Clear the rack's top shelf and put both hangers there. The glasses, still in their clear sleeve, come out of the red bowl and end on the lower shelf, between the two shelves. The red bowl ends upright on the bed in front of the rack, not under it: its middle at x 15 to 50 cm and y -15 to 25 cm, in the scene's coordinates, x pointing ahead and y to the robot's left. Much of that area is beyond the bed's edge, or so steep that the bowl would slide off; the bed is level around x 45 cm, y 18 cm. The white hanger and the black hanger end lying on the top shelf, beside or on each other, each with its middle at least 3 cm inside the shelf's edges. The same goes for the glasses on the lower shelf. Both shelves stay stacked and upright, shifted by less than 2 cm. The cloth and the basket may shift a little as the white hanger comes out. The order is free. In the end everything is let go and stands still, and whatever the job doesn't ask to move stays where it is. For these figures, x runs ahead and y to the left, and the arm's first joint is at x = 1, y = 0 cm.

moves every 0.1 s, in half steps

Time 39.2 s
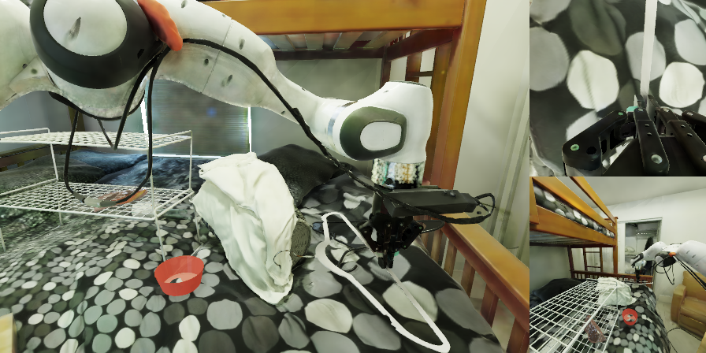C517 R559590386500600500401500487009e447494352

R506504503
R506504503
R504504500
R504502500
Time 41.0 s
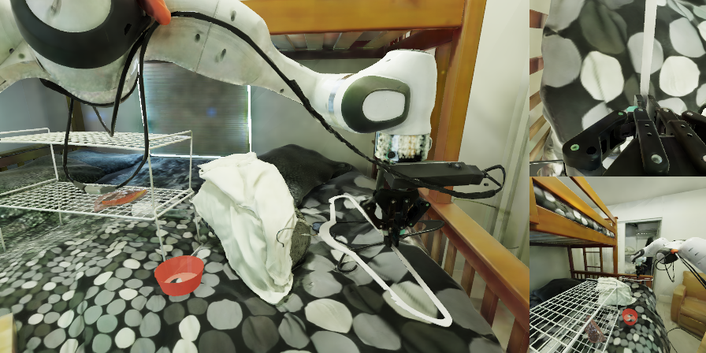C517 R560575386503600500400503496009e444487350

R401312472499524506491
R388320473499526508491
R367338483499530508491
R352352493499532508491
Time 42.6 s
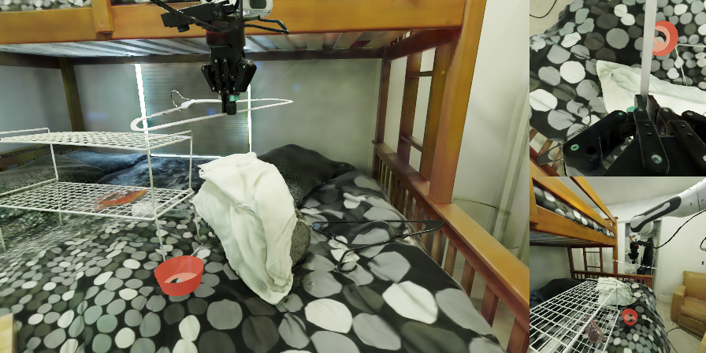C517 R477515410500600500424500565009e396444322

R310482542494540499491
R314486543492540499491
R320490546490542499491
R324492546488542497491
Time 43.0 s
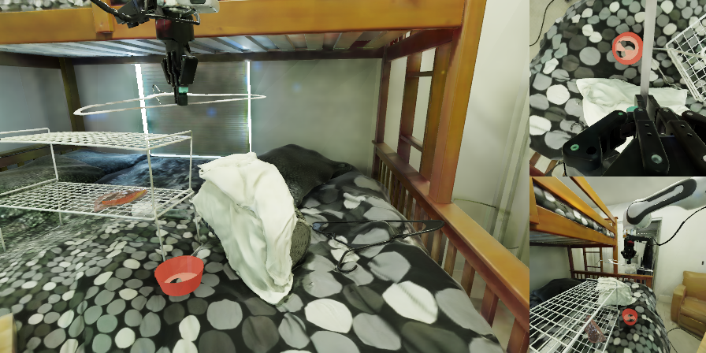C517 R450512421499600498440501580009e391443318

R327496550488542497491
R331498555488542497491
R334498559486544496491
R337498566486544498491
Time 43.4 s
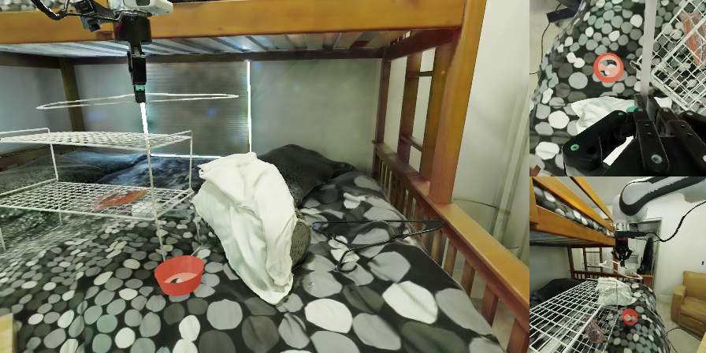C517 R428511430500600495457505590009e388443320

R338502576486544500491
R338504582486546500491
R337506586484546502491
R335506586484546502491
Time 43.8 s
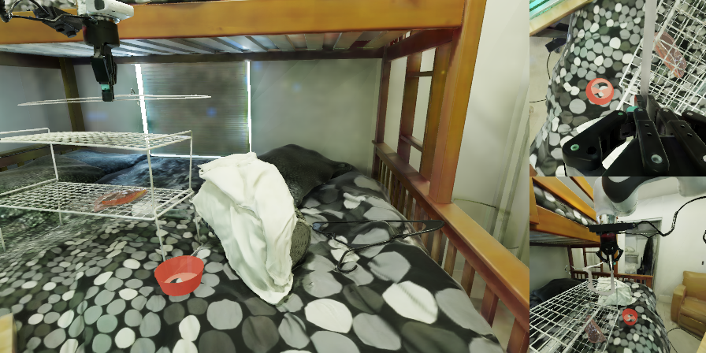C517 R401511443499600490482509598009e386445331

R335504588484546502491
R335502590484546502491
R339502588484544502491
R343502587486542502491
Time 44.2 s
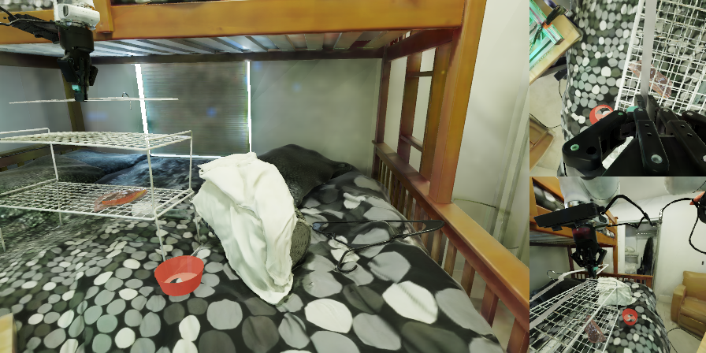C517 R377511456496599486505514599009e383451346

R368522575486536502491
R390540566488530503491
R428572548490520503491
R456596535492512501491
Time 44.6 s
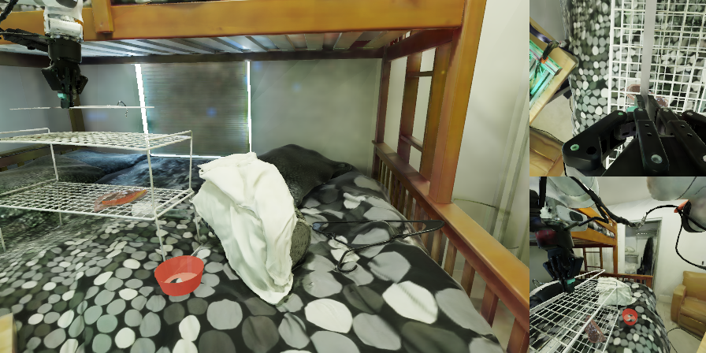C517 R363517465494598483519518597009e380458359

R475600521494506501491
R484594514
R486574502
R487558492
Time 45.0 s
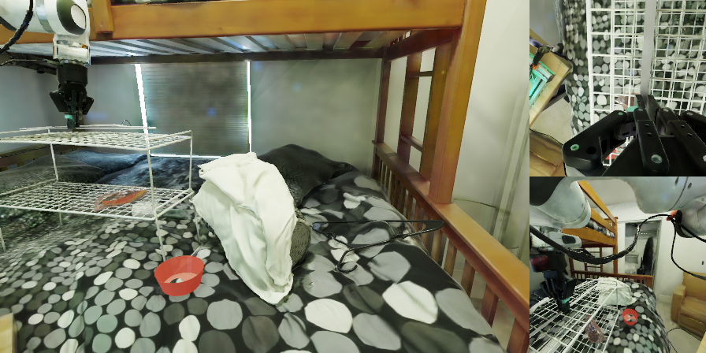C517 R361531470494598480521521596009e380462364

R489532487
R490516485
R490506485
R490502485
